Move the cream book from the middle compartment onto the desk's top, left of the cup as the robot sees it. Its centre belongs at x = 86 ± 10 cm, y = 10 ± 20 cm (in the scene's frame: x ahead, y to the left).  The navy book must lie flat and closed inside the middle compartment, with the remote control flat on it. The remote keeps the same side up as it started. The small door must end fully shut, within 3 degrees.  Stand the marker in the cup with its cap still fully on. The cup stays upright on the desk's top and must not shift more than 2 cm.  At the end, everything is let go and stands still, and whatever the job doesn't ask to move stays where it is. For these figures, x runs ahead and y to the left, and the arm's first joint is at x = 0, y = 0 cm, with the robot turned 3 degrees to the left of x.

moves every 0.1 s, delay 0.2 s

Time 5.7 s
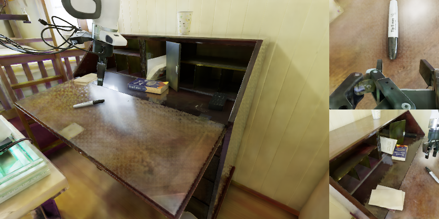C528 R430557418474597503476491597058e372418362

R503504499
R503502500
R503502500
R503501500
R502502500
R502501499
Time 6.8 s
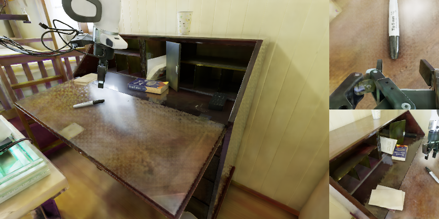C528 R431559417474597504479491597058e374419363

R496512501
R493524500
R492524500500498500500
R490527501500497500491
R491525503500496500491
R491523504501495500494
R492520503501495500500
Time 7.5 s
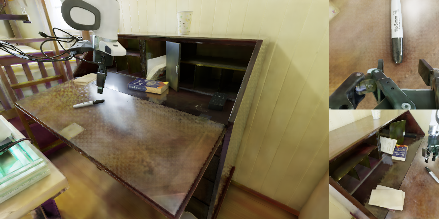C528 R430566417475597503481492598052e376420366

R493518503501495500500
R494515503501496500500
R495512504501496500500
R495510504501496500500
R495509504502496500500
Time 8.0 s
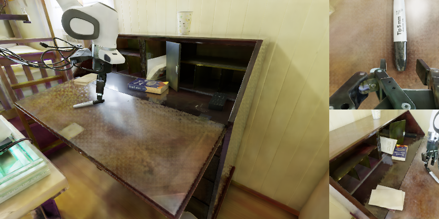C528 R428573417475597503480492598049e380421370

R495510504502496500500
R495509503502496500500
R496507503501496500500
R497504503501496500500
R497502503501496500460
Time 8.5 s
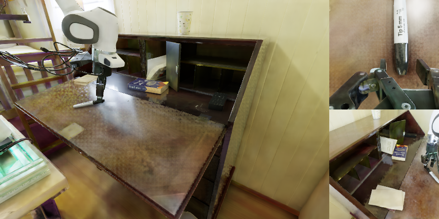C528 R427576417475597503480492598049e381422372

R497501504501497500460
R498500504501497500460
R498500503501497500465
R499500502501498500475
R499500501501499500479
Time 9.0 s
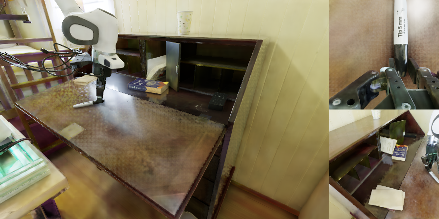C528 R426577417475597503478492597023e382423373

R500500500500500500479
R500500500500500500479
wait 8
R502482502
R504463505
R509445509501499498490
R512430511501498497490
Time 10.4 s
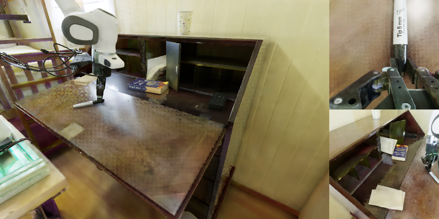C528 R426576418475597503476491597021e381422372

R518423512502496493490
R522422512502494490490
R525423513503493488490
R526425513503493487490
R527427514503492486490
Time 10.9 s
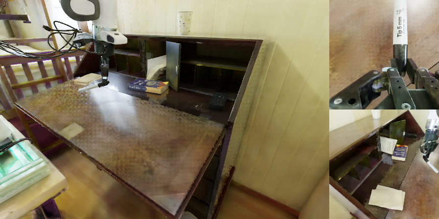C528 R435552426485599507467488594021e371418361

R527428514502492486490
R527428515502492486490
R527428515502491486490
R528429515502491486490
R529429514502490486490
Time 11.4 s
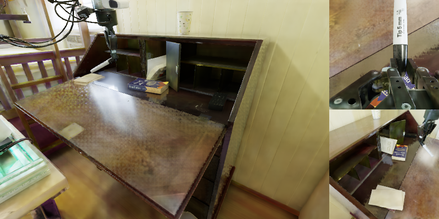C528 R446530433502599513455489589021e363416353

R529430514502490486490
R530430514502489486490
R531432515503490486490
R533434517503490486490
R536437520503492486490
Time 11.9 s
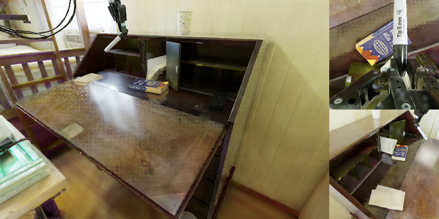C528 R457505442520596522443493582021e359416350

R540440524504493485490
R545444529506495485490
R549449534507497485490
R553454538507498486490
R556456540507499487490
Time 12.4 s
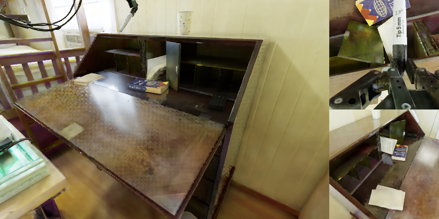C528 R469482451534588532436497576020e360416350

R558457542508500487490
R559456543508500487490
R559456543509500487490
R559455543509500487490
R559454544510500487490
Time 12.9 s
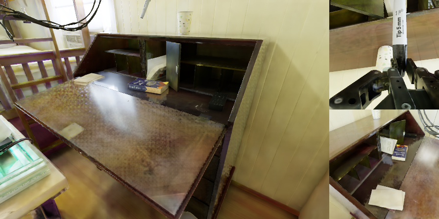C528 R486466466548577543435499576020e368417359

R559453544510500487490
R545465532507500490490
R531477520503500494490
R519487509501500496490
R512489503
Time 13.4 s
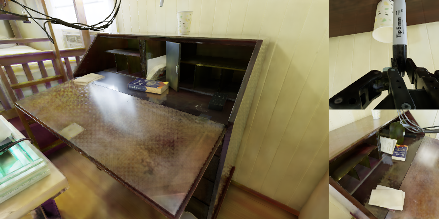C528 R502453480558563551435499576020e377421369

R509490500
R508491498
R507493499
R504497500
hold
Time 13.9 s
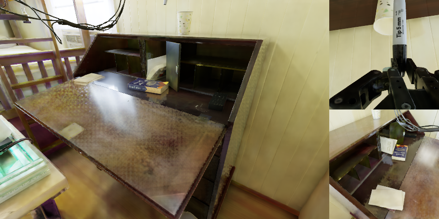C528 R506451481560561552435500576020e380422372

hold
hold
hold
hold
R499500498
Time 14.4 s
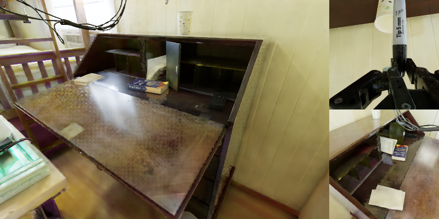C528 R507450481560561552435500576020e380422372

R499500498
R499500498
R498500499
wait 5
R511499508501500499490
R523498518502500497490
R529499523503500497490
R538500529504500495490
R545501533505501494490
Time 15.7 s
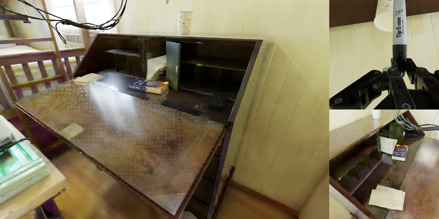C528 R508449483560561552434500575020e382423374

R544499531505501494490
R546502532506501493490
R547505533506501493490
R543514529506501493490
R539522526505501494490
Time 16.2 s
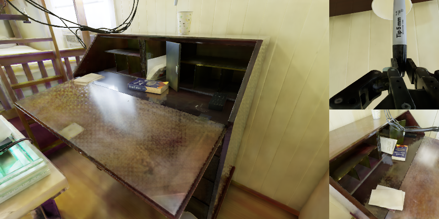C528 R519451492562557554435500576020e390430383

R531532520505500495490
R523538514504500496490
R517527509504500497490
R512526506503500497490
R509523504503500497490
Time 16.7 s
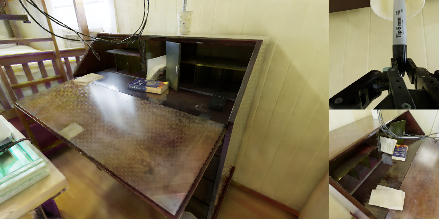C528 R528462499564553555435501576020e398439390

R507524503503500498490
R505518501503500498490
R504517500503500498490
R504515499503500498490
R503515499503500499490
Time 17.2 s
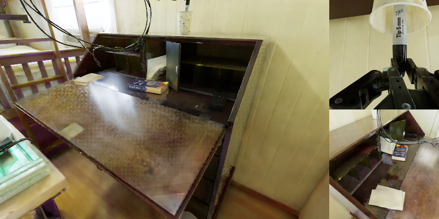C528 R530471501565553555435501576020e400442392

R503515499503500499490
R503511499503500498490
R503510499503500498490
R503510499503500498490
R502511499
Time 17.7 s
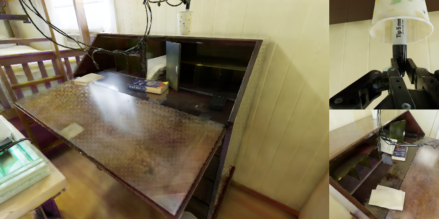C528 R530475501565552555435501576020e401443393

R502512499
R502509499
R502506499
R503504499
R502502499
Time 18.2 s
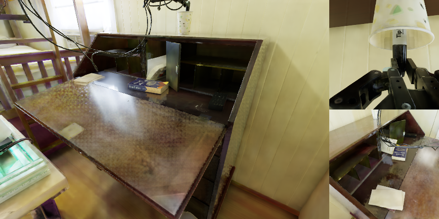C528 R530478501565552555435501576020e401443393

R502502499502500499524
R502503499502500499524
R502502499501500499524
R501501500501500500514
R500501500500500500505
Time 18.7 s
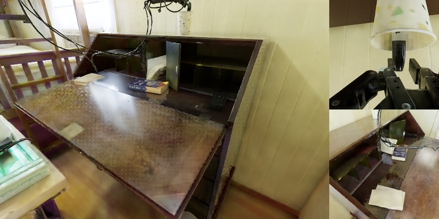C528 R531478500566551556435500576033e402443392

hold
hold
hold
hold
hold
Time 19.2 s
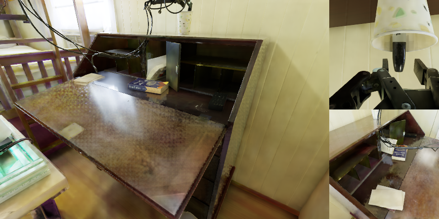C528 R531478500566550556435500576043e401443392

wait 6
R489488491
R478477481
R468473471500500502500
R460475463499500504500
R464483465499500505500
R461497464498500509500
R458509463498501512500
R459516464498501514500
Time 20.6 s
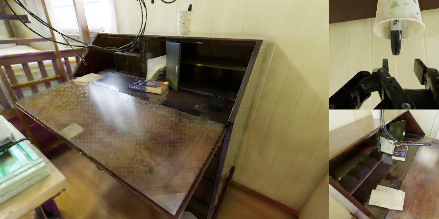C528 R523469493566550557435498576043e395434386

R457519462498501515500
R456520460498500516500
R456520459498500517500
R455520458498500517500
R455519459498501517500
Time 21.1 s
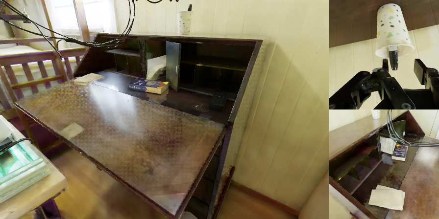C528 R511475482557561555438488577043e385425376

R455519460498501517500
R455520460498500516500
R455520460499500516500
R457520462499500516500
R459524463501500516500
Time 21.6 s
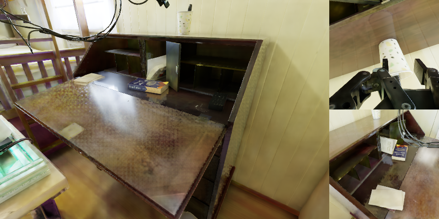C528 R499482471546570554442478578043e378420368

R462527465502499515500
R469526469502499513500
R475531473504498512500
R480535476506497511500
R484532480506496509500
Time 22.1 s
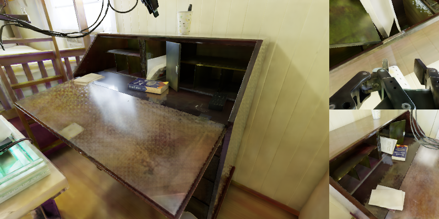C528 R488491461534576556447466578043e372418362

R490536485507495508500
R494538490509495507500
R498540494509495506500
R502545497510494506500
R505547499511494505500
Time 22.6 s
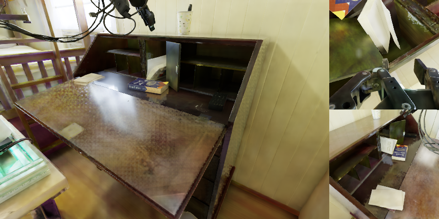C528 R484505455524572565447454571043e373418362

R508547500511494505500
R510547500512494504506
R512545501512493504506
R514541502512494504500
R514529503510495503500
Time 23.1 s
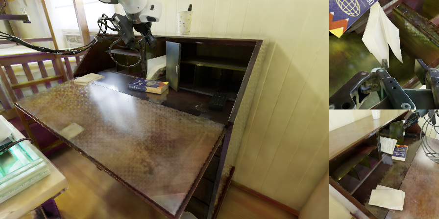C528 R483523453515564575446442561047e381421366

R514524504509496503500
R512519504508497502500
R511517504508497502500
R510515503507497502500
R510513502506498502500
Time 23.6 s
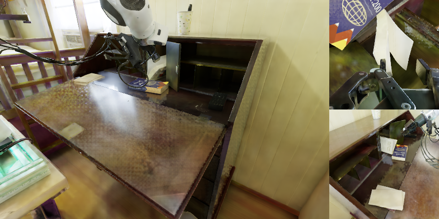C528 R485536453509556582445434551049e392426371

R509511502505498502500
R508509503505498502500
R508507503505498502500
R508507502505499502500
R508507501504499502500
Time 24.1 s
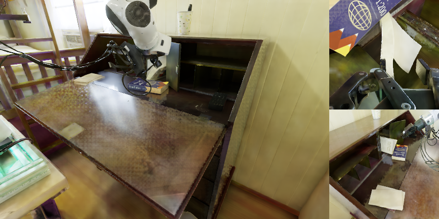C528 R486541453506553585444431547049e397429372

R507504501504499502500
R506501501503499501500
R506499502
R505498502
R505497502
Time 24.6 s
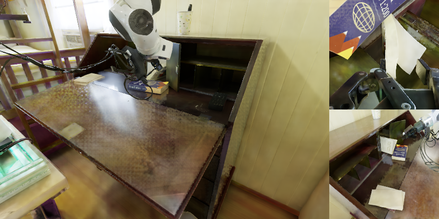C528 R487544453505551586445430545049e399431373

R504498502
R504499501
R503500500
R502500500
hold
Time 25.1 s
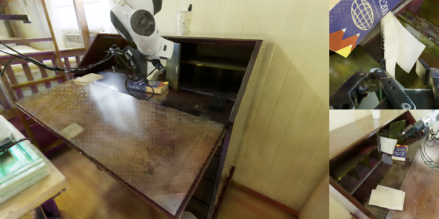C528 R488543453505549587444429543049e400432373

hold
hold
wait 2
R505505504500500501507
R510511507500500501507
R510514512500500501505
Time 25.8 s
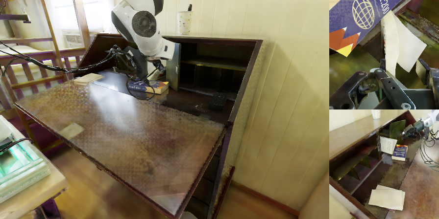C528 R489543453504549587444429543050e401432374

R508515516
R505515520
R502514523
R502513524
R502514524
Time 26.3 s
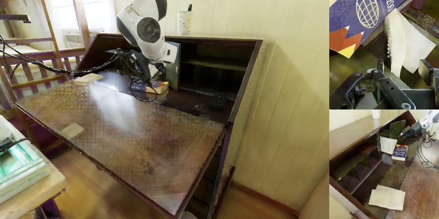C528 R491547457504548587445428542056e404436376

R503515523
R504516523
R505515521
R505514519497501498500
R505512516497501498500
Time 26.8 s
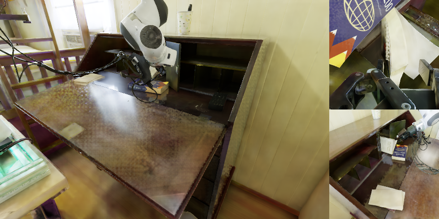C528 R491551465502547588445427541056e407439380

R504510511498501498500
R504509510
R504508509498502499500
R504509510497501498500
R503509511497501498500
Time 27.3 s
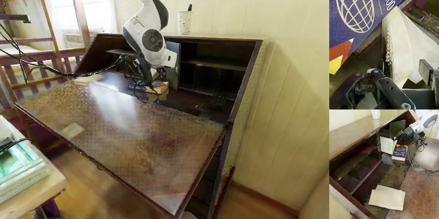C528 R491553470502547588445427540056e408442382

R503509510497501498500
R502507508498502499500
R503506505498502499500
R503505503498502499500
R503504502497501498500
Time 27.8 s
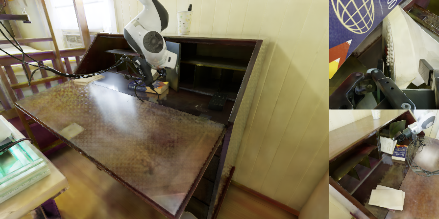C528 R491555472502547588445427540056e409444384

R502503502497501498460
R502503502497501498460
R501503502498501499460
R500502501499500499460
R500502500499500500468
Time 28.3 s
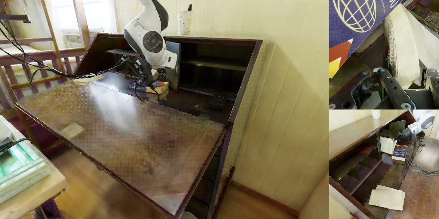C528 R492555473503548588445428542037e409444384

R500503498499500500473
R500503498499500500473
R500503498499500500473
R500503498
R500503498
R500503498
R500503498
R500503498
R500503498
R500503498
R500503498
R500503498
R500503498
R500503498
R500503498
R498494504493505501490
R495485509486509502490
R492477512481511504490
